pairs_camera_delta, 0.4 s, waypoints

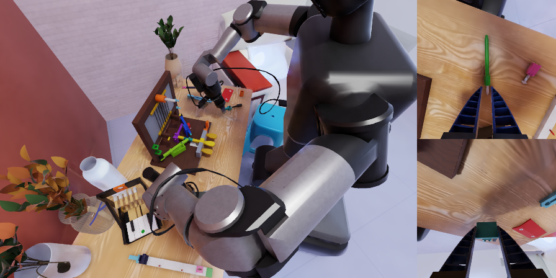R 85 -180 1017, 34 42 84, -34 -78 52, 41. L -58 274 702, 23 52 82, 11 82 -56, 17. Camera 796, -1 -56 -83

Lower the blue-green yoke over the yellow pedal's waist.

R: position x=-41 y=-23 z=-115 rotation rx=-3.0 ry=-17.8 rz=+21.5 grip=-41 | L: position x=+0 y=+0 z=+0 rotation rx=+0.0 ry=-0.1 rz=+0.0 grip=+1
